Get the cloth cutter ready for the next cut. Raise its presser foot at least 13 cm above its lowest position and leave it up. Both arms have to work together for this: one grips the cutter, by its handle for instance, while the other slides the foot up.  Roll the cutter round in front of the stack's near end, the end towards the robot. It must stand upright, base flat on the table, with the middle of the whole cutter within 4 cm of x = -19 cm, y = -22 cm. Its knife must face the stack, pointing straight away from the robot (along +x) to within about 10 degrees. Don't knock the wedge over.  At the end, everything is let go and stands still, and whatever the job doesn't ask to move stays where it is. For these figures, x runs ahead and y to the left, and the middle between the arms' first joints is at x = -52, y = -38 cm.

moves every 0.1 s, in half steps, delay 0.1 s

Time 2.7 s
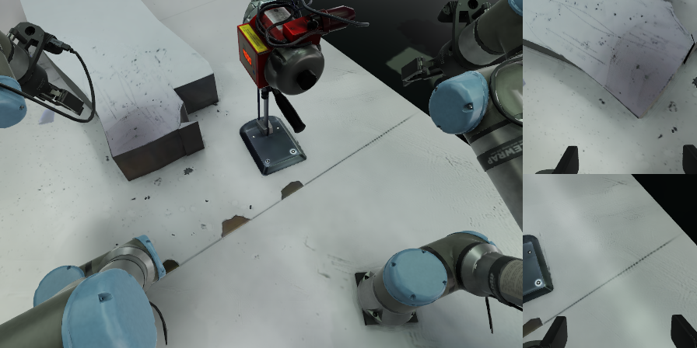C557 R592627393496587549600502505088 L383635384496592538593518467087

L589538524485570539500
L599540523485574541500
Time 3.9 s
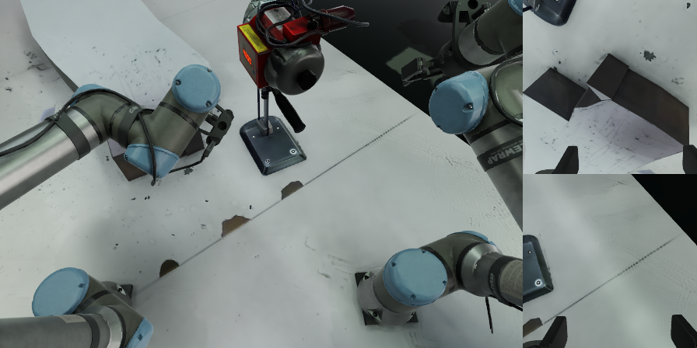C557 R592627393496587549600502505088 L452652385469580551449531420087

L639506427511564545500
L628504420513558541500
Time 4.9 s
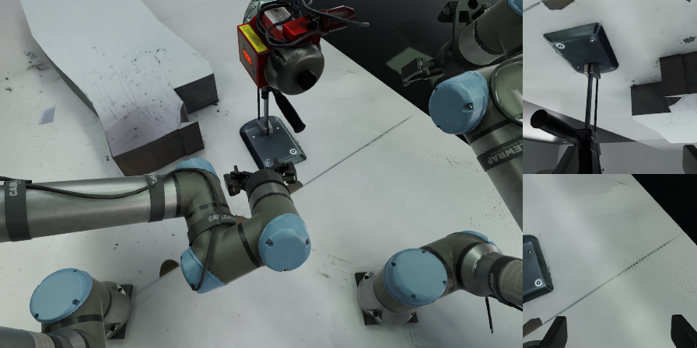C557 R592627393496587549600502505088 L495652353483555582402501479087

L502502496
hold
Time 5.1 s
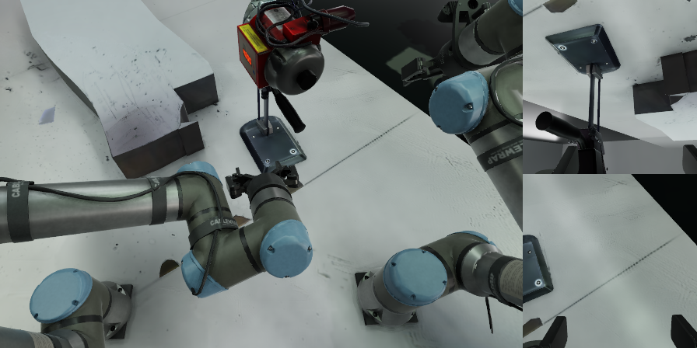C557 R592627393496587549600502505088 L496652352484555582402500480087

hold
hold
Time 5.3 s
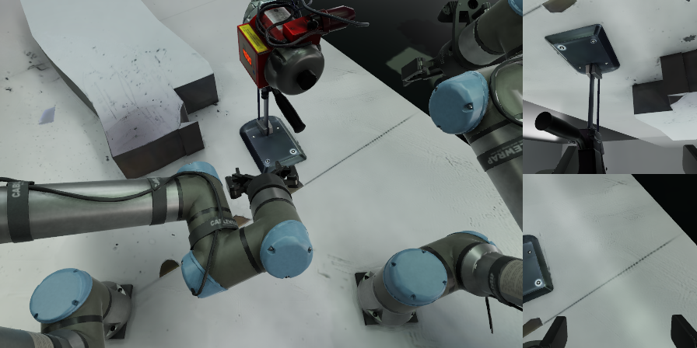C557 R592627393496587549600502505088 L496652352483555582402500480087

L511498511
L536496538500492500500
L569496579500484500500
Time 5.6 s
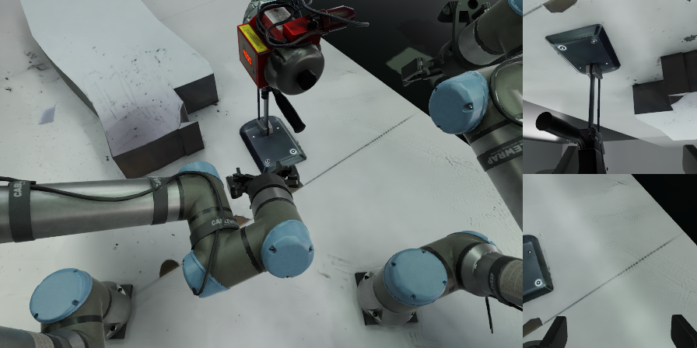C557 R592627393496587549600502505088 L497652353483555582402500480087

L593504616500476500500
L603516643500474500500
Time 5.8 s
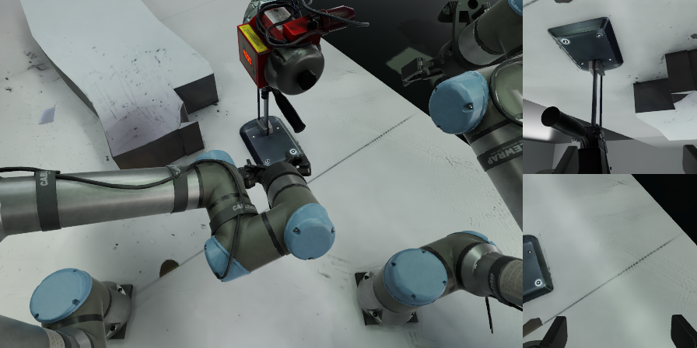C557 R592627393496587549600502505088 L504652361478555581403500474087

L598530655500472500500
L582540650500474500500
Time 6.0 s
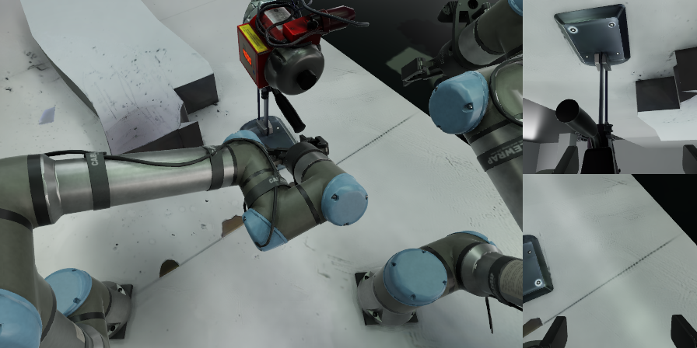C557 R592627393496587549600502505088 L511653371473555579405500468087

L560542626500478500500
L534530584500486500500
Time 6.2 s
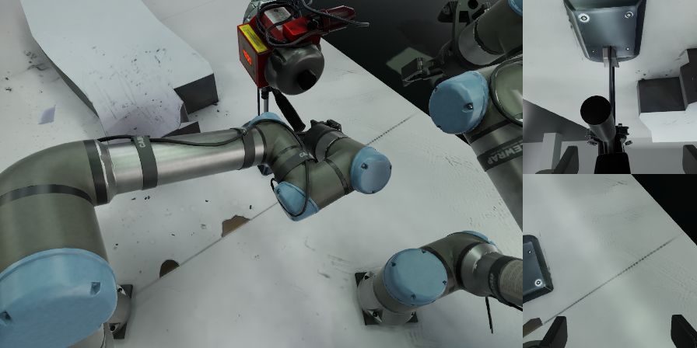C557 R592627393496587549600502505088 L521657388465555576409500459087

L515514539500494500500
L503504510
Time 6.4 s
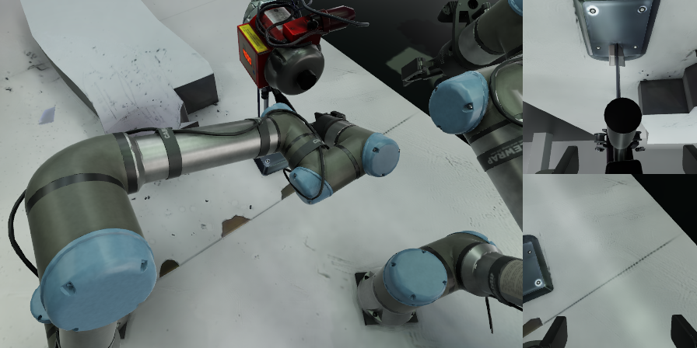C557 R592627393496587549600502505088 L524660395462555575411500455087

hold
hold
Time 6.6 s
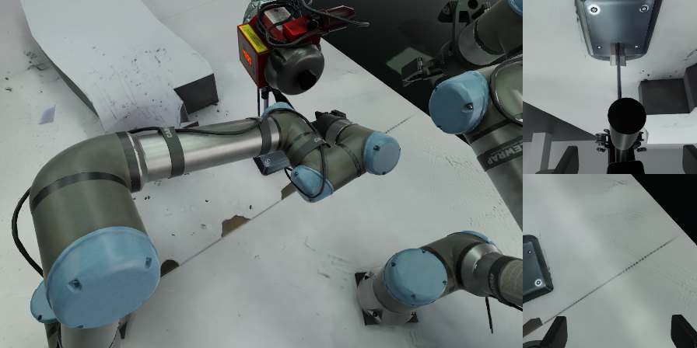C557 R592627393496587549600502505088 L524660395462555575411500455087

hold
L495508510500500500475
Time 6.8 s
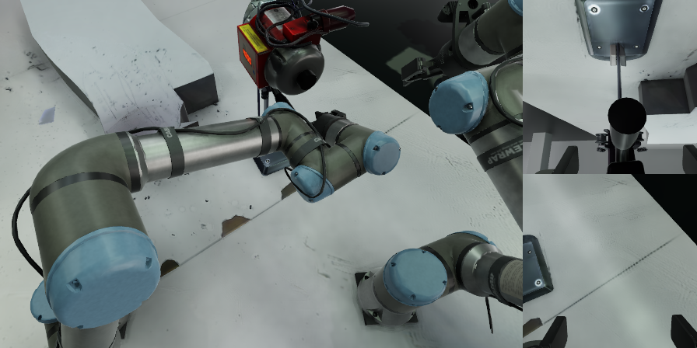C557 R592627393496587549600502505088 L524660395462555575411500455087

L491514517500500500475
L491518521500498500477
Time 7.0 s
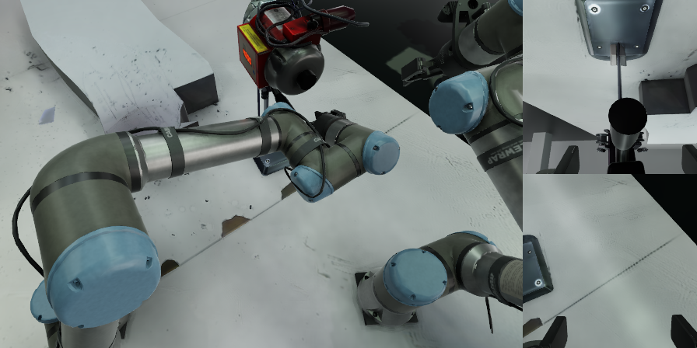C557 R592627393496587549600502505088 L524660396462555575411500455078

L491518519500498500493
L493516520
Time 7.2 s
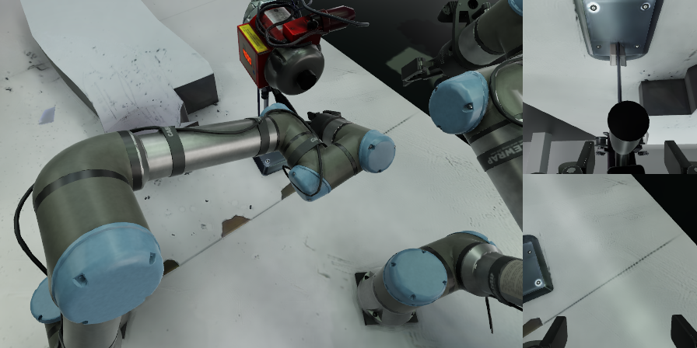C557 R592627393496587549600502505088 L523662398462555575411500455062

L491512519
L493512516
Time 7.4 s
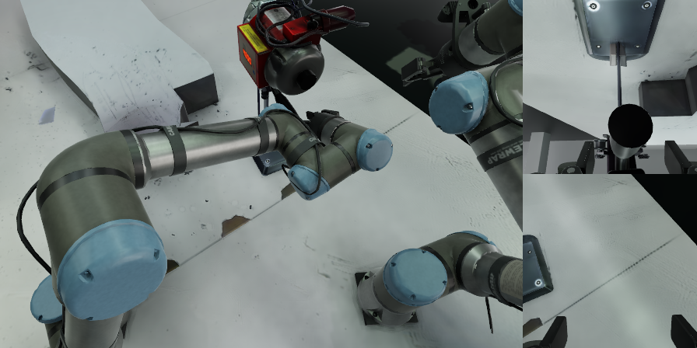C557 R592627393496587549600502505088 L523663399462554575411500454062

L493512514
L493512512
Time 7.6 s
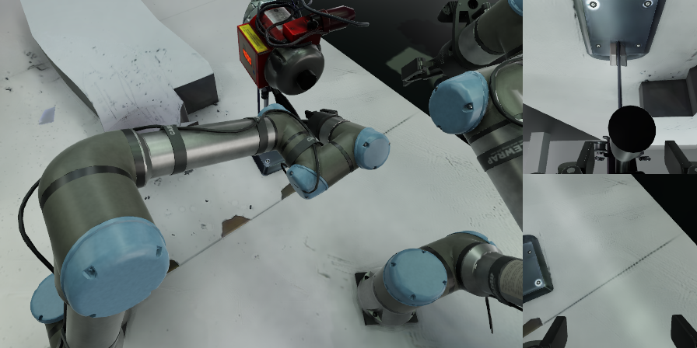C557 R592627393496587549600502505088 L522664401462554575411500454062

L493510512
L493510510
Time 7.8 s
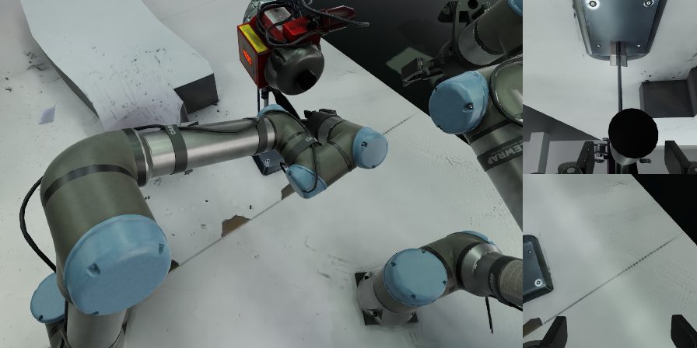C557 R592627393496587549600502505088 L521665402462554575411500454062

L495508510
L495508508
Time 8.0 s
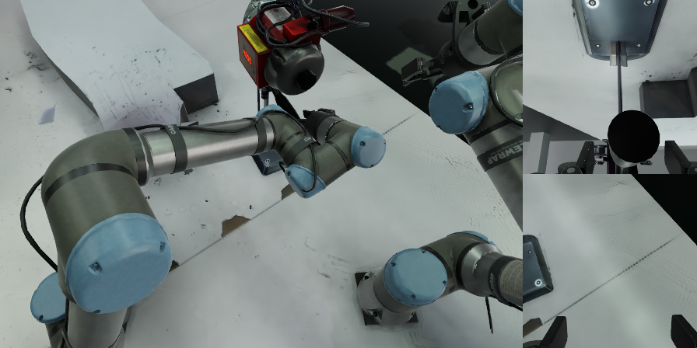C557 R592627393496587549600502505088 L521666403462554575411500454062

L495506508
L496508506
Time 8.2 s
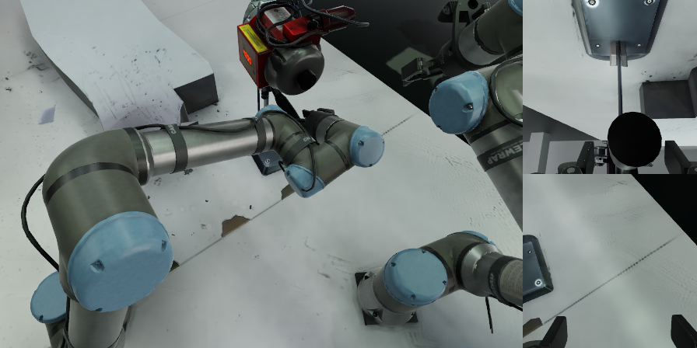C557 R592627393496587549600502505088 L520666404462554575411500454062

L496506506
L498506506
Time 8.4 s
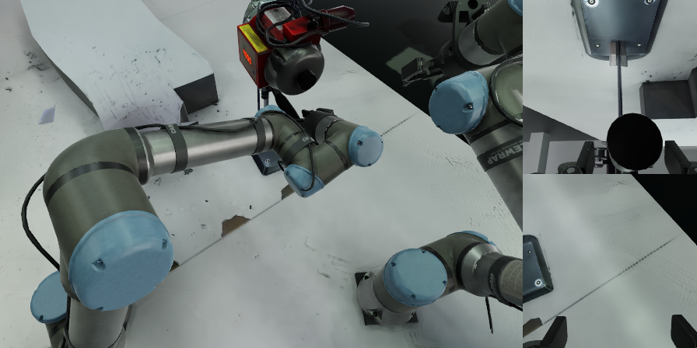C557 R592627393496587549600502505088 L520667404462554575411500454062

L498506506
L498506506
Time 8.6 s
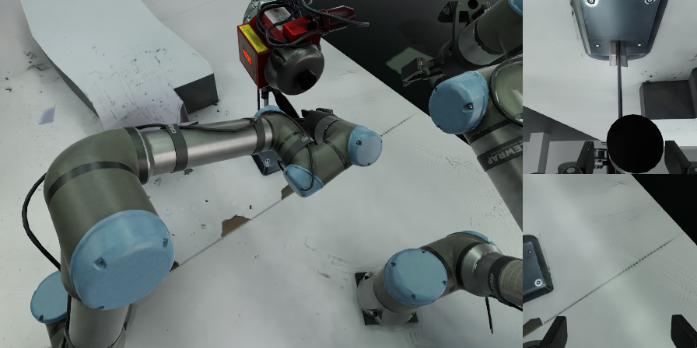C557 R592627393496587549600502505088 L520667405462554575411500454062

L496504504
L496504504
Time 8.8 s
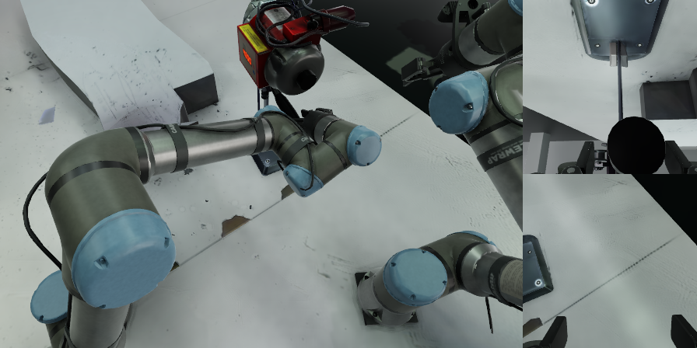C557 R592627393496587549600502505088 L520667405462554575411500454062

L496504504
L498504504
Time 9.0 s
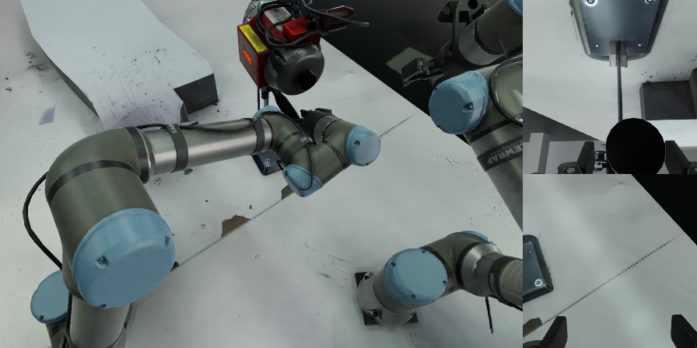C557 R592627393496587549600502505088 L519668406462554575411500454062

L498506504
L498506504
